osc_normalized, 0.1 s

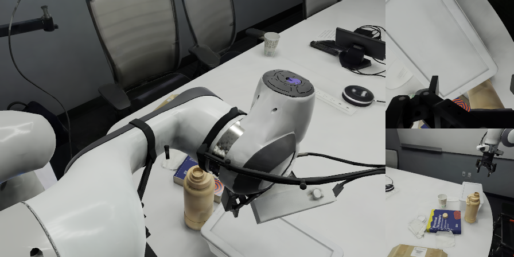R 377 -335 315, 4 1 -100, -90 43 -3, 88. Camera 55 -498 888, 47 54 -70, 75 -66 0

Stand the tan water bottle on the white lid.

[0.013, 0.083, 0.010, 0.000, 0.001, -0.090, -1.00]
